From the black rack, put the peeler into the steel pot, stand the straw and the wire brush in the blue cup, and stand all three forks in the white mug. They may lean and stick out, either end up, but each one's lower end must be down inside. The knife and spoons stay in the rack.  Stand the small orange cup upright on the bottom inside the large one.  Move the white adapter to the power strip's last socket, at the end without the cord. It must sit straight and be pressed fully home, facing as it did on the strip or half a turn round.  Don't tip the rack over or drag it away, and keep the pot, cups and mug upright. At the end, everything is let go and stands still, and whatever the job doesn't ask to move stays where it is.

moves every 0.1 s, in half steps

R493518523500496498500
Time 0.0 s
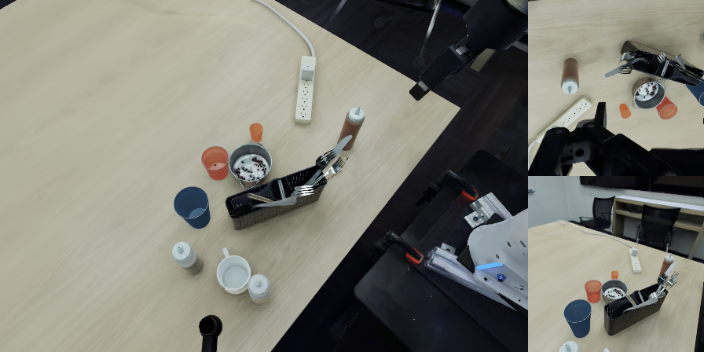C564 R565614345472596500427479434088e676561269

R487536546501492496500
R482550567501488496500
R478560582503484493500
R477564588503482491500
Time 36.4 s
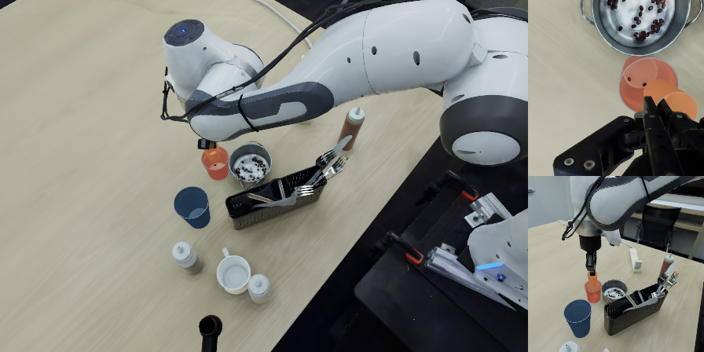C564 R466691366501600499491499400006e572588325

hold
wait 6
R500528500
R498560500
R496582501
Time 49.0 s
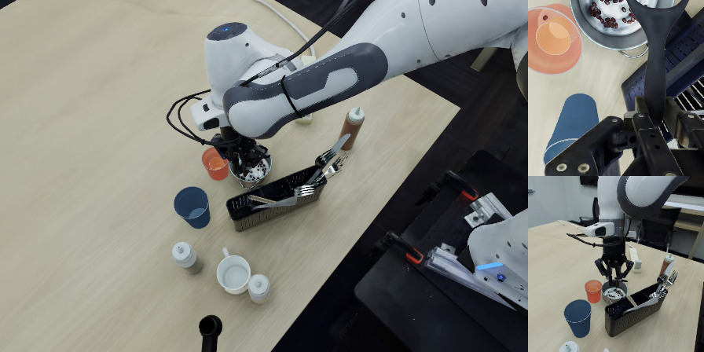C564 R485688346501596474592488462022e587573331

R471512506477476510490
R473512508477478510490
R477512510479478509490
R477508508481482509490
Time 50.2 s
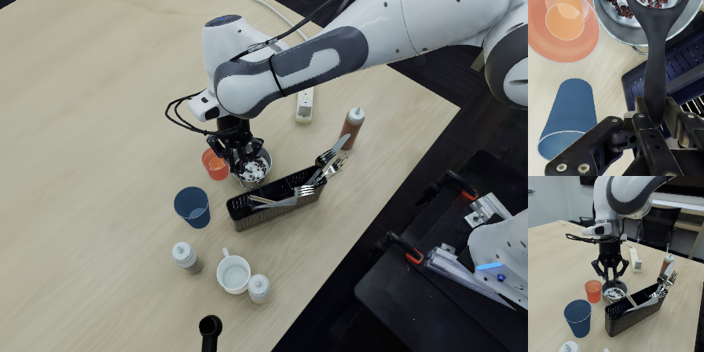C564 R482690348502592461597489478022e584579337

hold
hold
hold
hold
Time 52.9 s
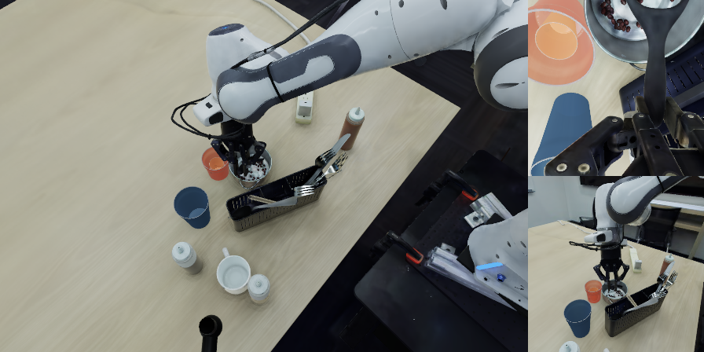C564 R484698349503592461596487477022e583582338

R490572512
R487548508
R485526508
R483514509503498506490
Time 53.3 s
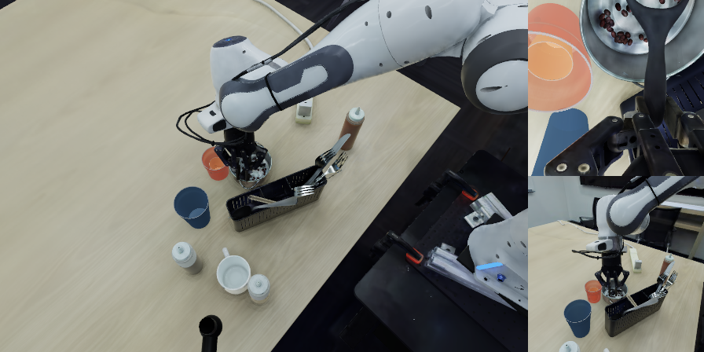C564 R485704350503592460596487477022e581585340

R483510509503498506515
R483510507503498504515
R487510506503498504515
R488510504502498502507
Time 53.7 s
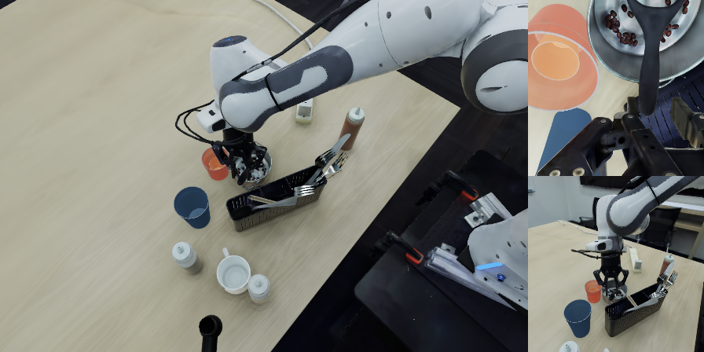C564 R484705350501592462597489477037e581586340

R490510503
R494508503
R494504501
R496500501
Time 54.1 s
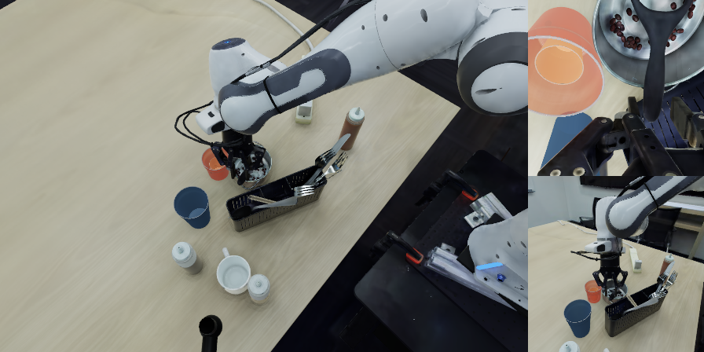C564 R483706351502593462597489478036e581587340

hold
hold
hold
R503468510
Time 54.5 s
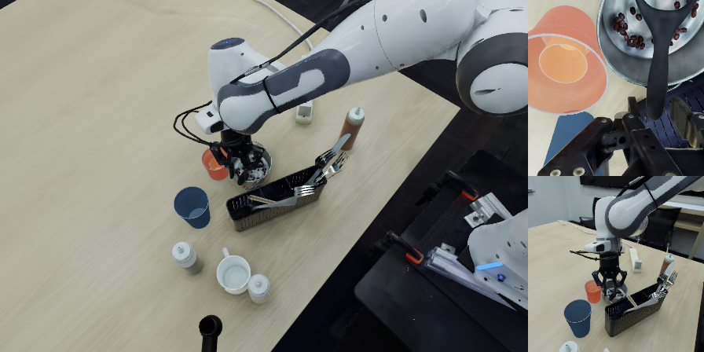C564 R482706351501593462597490478036e581587340

R503438522
R504420516505514495500
R510408502513528490500
R511412478518540485484
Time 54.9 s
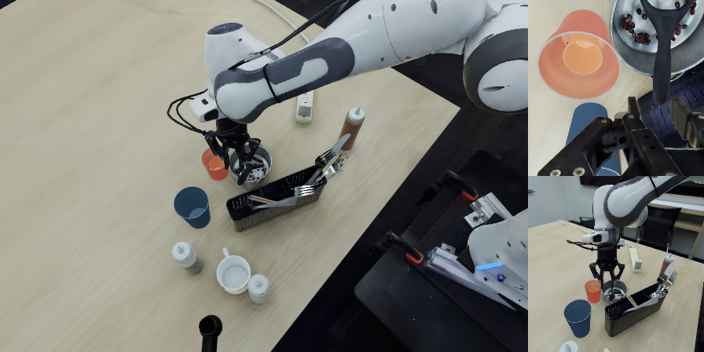C564 R479697353498594465595491471034e582584338

R515420455523546480484
R517432439525548478488
R516442435529550479500
R515452437530552481500
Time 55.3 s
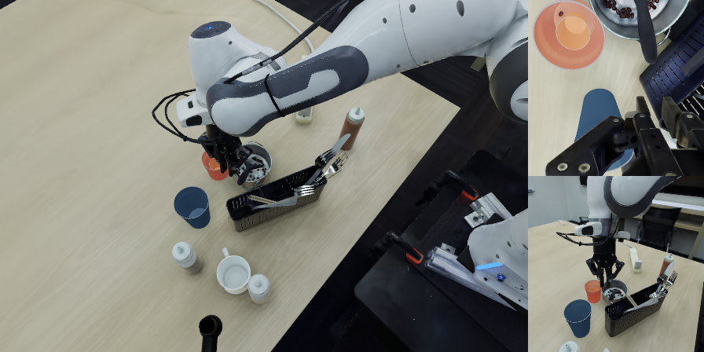C564 R477687344500597475586487450020e582577330

R515460439530552483500
R515466439530554483500
R513470441530554485500
R513476439528554486500
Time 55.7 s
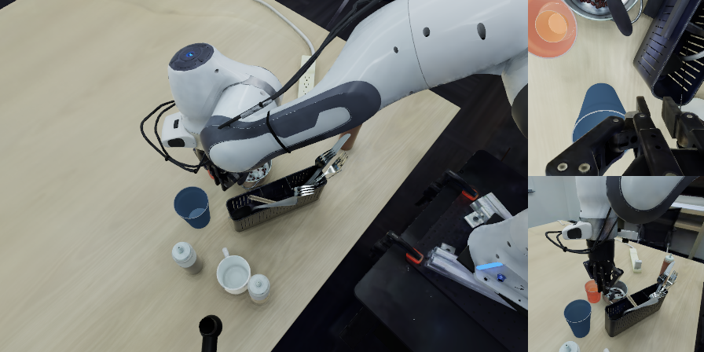C564 R475683333504599488570489430020e582573321

R514480443526550486500
R518486461521540489500
R518492471519536489500
R517494479517532489500
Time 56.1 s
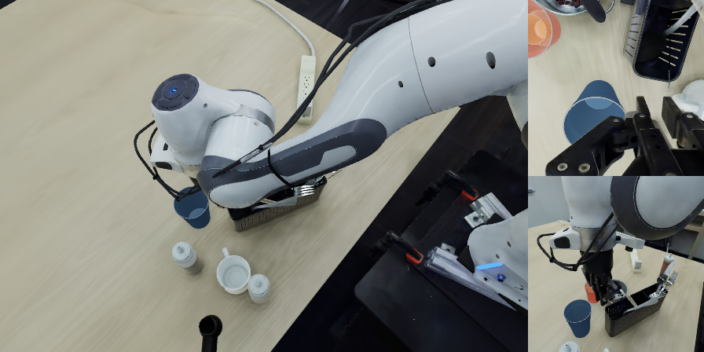C564 R473683325506600497556494417020e580573314

R516494483515530490500
R512494484513526490500
R508494489511522490500
R509498491511520492500
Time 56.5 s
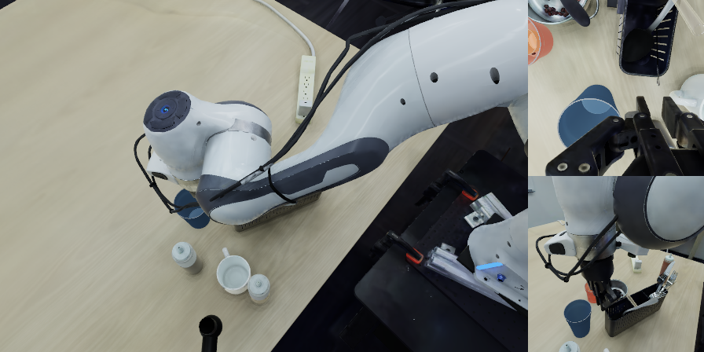C564 R474682321509600501547497412020e579573311

R507500493511520492500
R509504491509520493500
R509504491509518493500
R508502497507514493500
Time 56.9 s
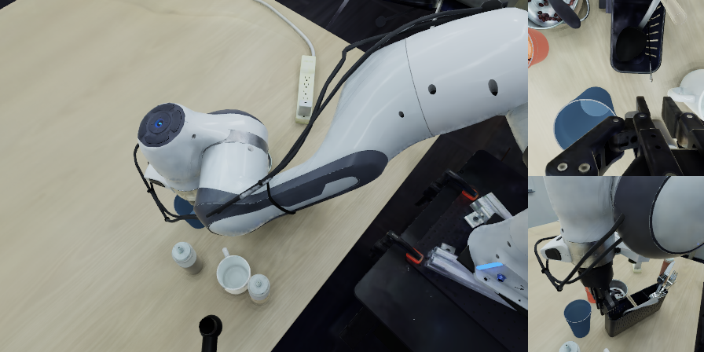C564 R473683318510599503542499409020e579574309

R509498503507512493500
R509496507505508495500
R509496509503508495500
R509496509503508495500
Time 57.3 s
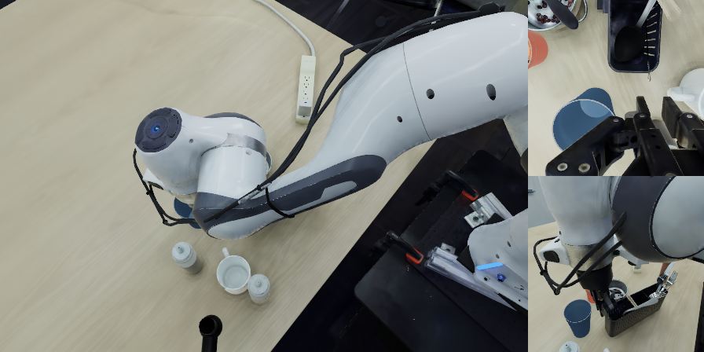C564 R473683318511599504540499408020e578574309

R509496509503508495500
R507498507503506495500
R504498501
hold
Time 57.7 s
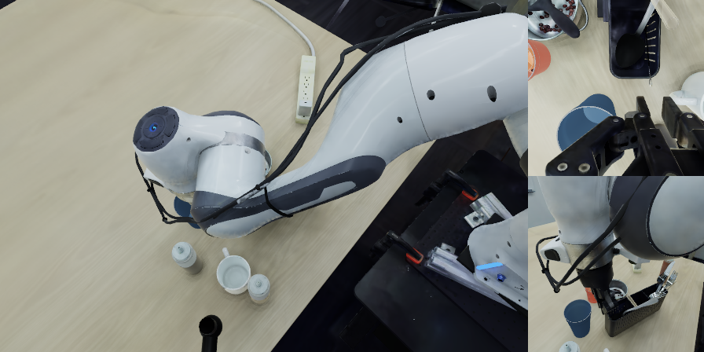C564 R474683319513599505538500407020e578574308

hold
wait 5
R508510497498494500500
R513520492498490500500
R513520492498490500500
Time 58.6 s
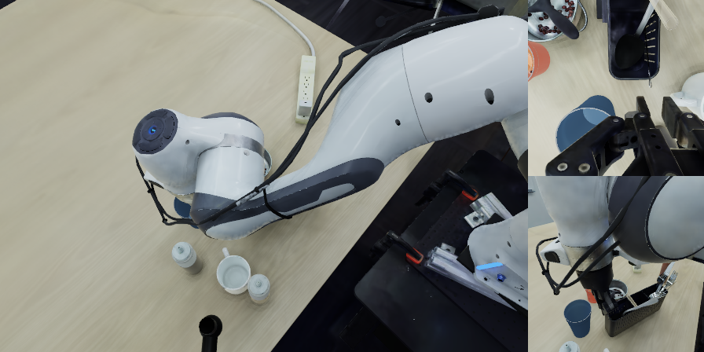C564 R475684319514599506538500407020e577575308

R513516492498492502500
R509510493498492502500
R505504495499494504500
R508532499499494504500
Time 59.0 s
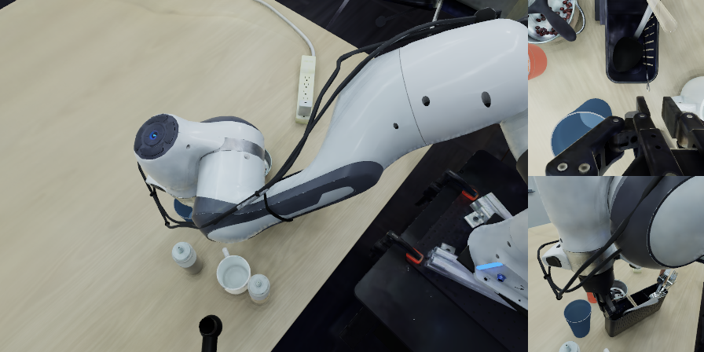C564 R476685318515599506538500408020e577575308

R510562500499494504500
R512566502498494502500
R510562502498494502500
R509550503
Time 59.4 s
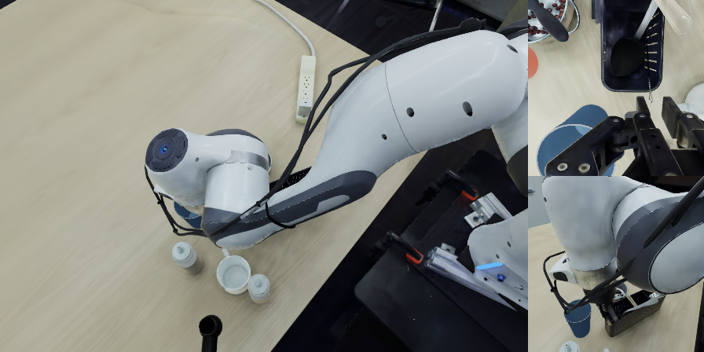C564 R477694318515599507540500408020e576577308

R507528503
R505514503
R503504506
R503500506
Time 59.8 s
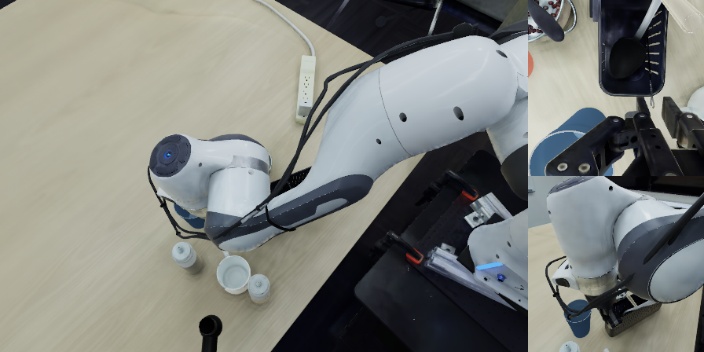C564 R477696318515599507540500408020e575578308

R503500506
R503500506
R505500503498498502480
R507498503498498502480
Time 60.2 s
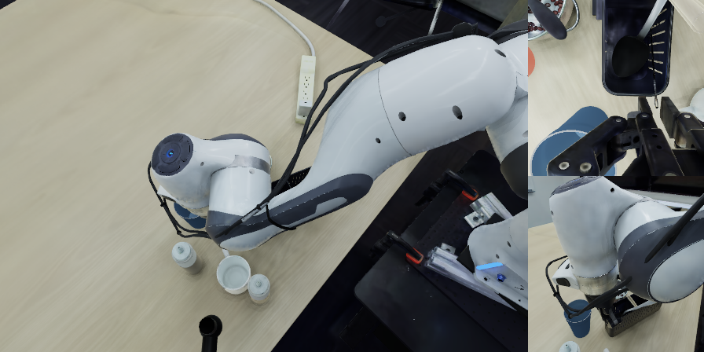C564 R477697319513599506541501409012e575578308

R506496499498500500483
R508496497498500500493
R508496497
R506498497
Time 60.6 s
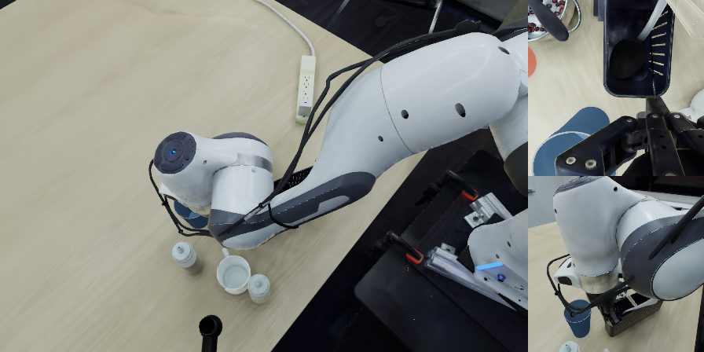C564 R477697319513599506541501409003e576577309

R503498495
R501500496
hold
hold
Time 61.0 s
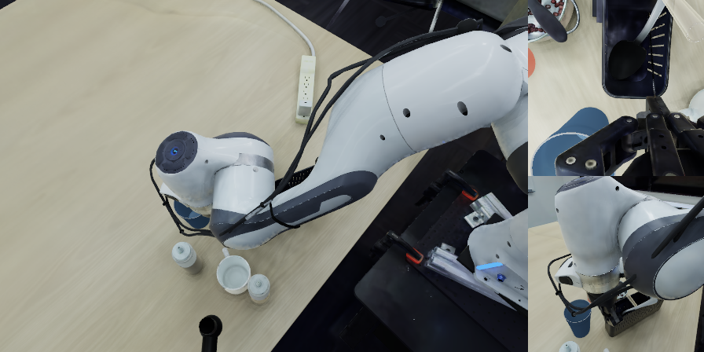C564 R478696319513599506541500409003e576576309

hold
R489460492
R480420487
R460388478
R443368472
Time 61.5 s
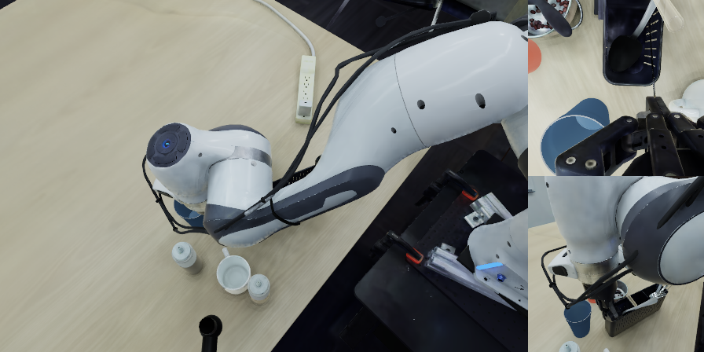C564 R475687317512599506542501409003e578574308

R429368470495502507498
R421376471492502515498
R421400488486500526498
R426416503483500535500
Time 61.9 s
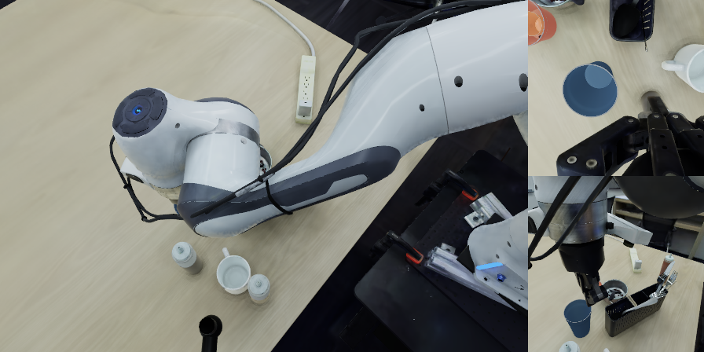C564 R465668314502600502542501409000e580572308

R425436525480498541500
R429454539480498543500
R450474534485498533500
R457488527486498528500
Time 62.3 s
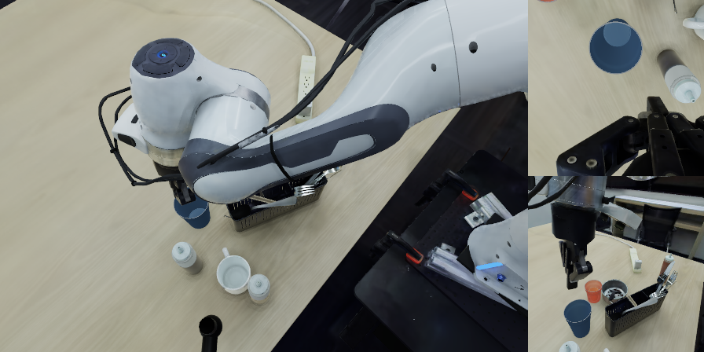C564 R455661320483598494542502409000e583569312

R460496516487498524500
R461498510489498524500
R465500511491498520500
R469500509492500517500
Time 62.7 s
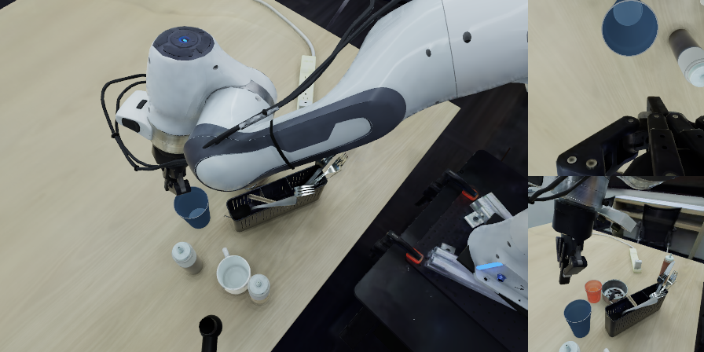C564 R451660323472595489542502409000e584569314

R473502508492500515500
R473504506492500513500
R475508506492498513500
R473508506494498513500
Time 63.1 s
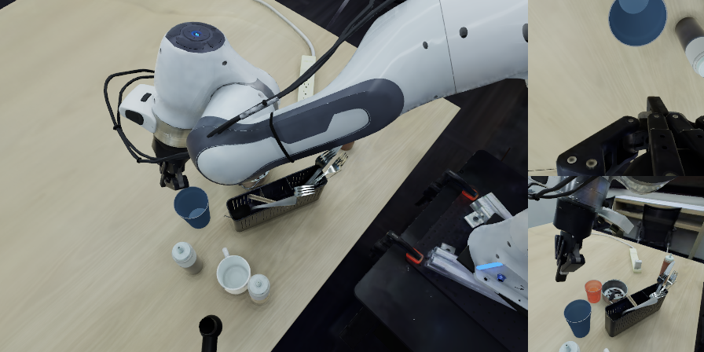C564 R449660325467593487542502409000e584569316

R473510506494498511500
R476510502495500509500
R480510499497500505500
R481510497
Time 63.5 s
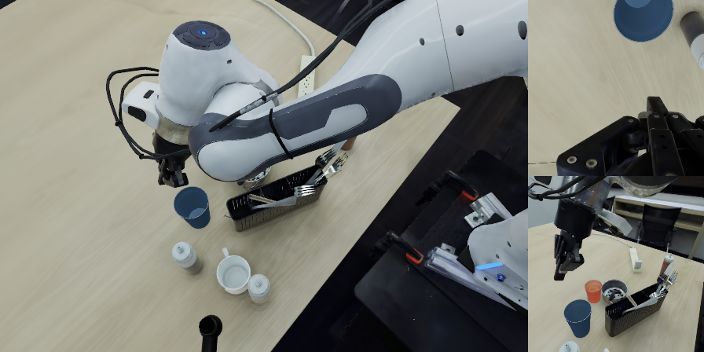C564 R447660326464592486542503409000e584569317

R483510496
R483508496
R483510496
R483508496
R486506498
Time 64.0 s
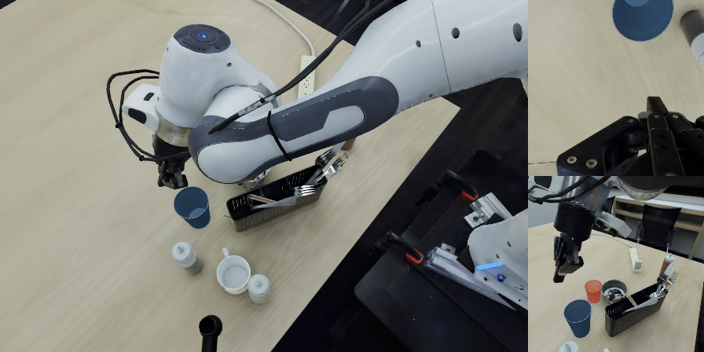C564 R447661325463592485542502409000e584570317

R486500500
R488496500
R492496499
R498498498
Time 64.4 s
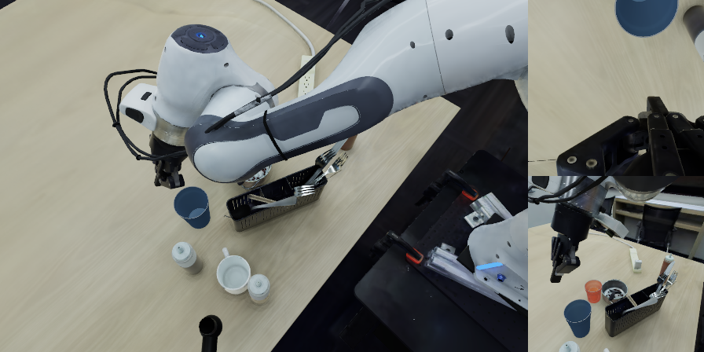C564 R445661326462591485542502409000e583571317

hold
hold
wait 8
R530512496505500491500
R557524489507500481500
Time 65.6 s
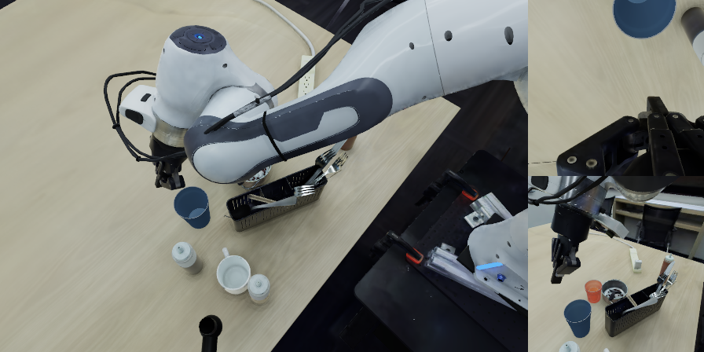C564 R446662325464592484543501410000e583571317

R575530485511500476500
R593532484516502471520
R603532485520506469520
R605530486520506471516
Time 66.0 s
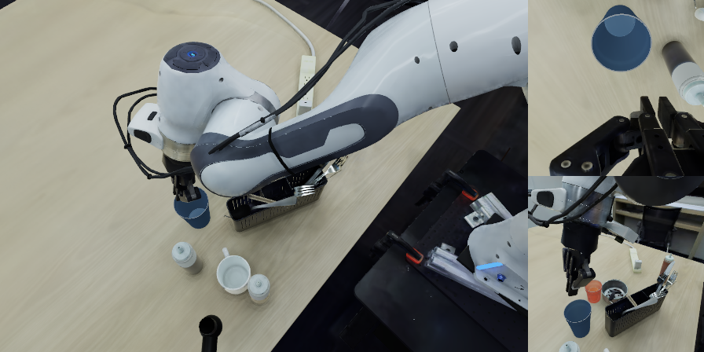C564 R456668321477597488545499411017e583569314

R601528489520506473508
R594524494518506475500
R583520498517506479500
R561510503512506486500
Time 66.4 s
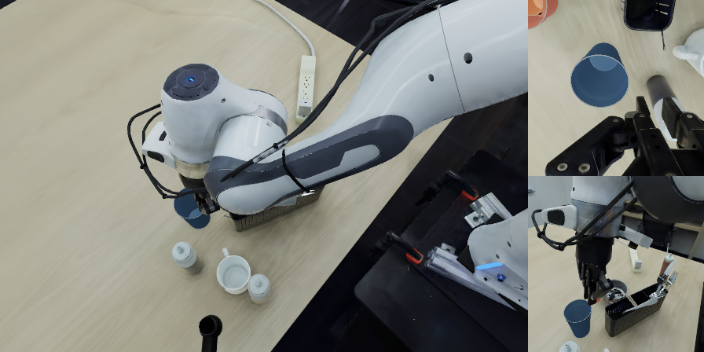C564 R466673319489599493545499410021e585567311

R551510502512506488500
R545510503513506490500
R543512502513506490500
R538512500511506490500
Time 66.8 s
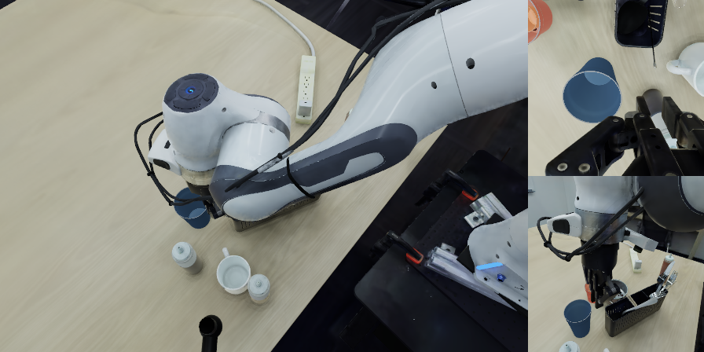C564 R470675318494600495544498410021e585567311

R536510501511506492500
R533508503511506492500
R533508503511506492500
R531508501511504492500
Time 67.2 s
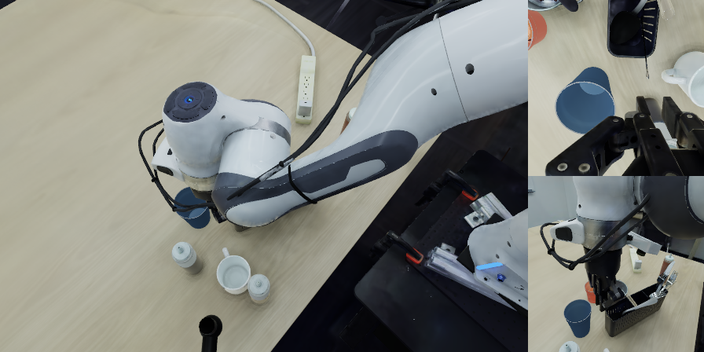C564 R473677317498600497544498410021e585567310

R525504504509504495500
R521502505510504497500
R517500508510504499500
R515500508510504499500
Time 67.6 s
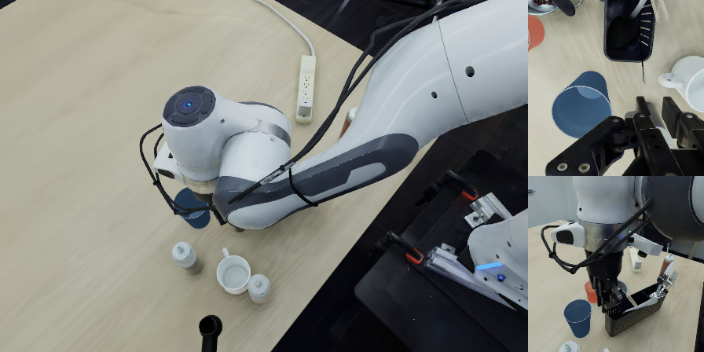C564 R474678316499600497544498410021e585567310

R515500508508504499500
R515498508508506499500
R513498506506504501500
R510496502
